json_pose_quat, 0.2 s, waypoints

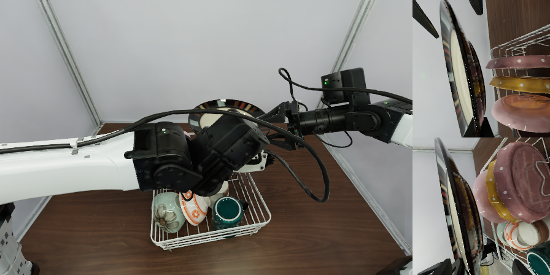R 308 -148 285, 31 86 -41, -16 -38 -91, 57. L 248 -34 290, 88 -22 -42, -40 12 -91, 4. Camera -87 5 582, 77 0 -63, 0 -100 0
{"right": {"position": [0.308, -0.148, 0.285], "rotation": [0.535, -0.827, 0.153, -0.086], "gripper": 0.057}, "left": {"position": [0.248, -0.034, 0.290], "rotation": [0.334, -0.513, 0.669, -0.423], "gripper": 0.004}}

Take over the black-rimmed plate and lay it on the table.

{"right": {"rotation": [0.535, -0.826, 0.152, -0.086], "gripper": 0.018}, "left": {"rotation": [0.333, -0.513, 0.668, -0.423], "gripper": 0.000}}
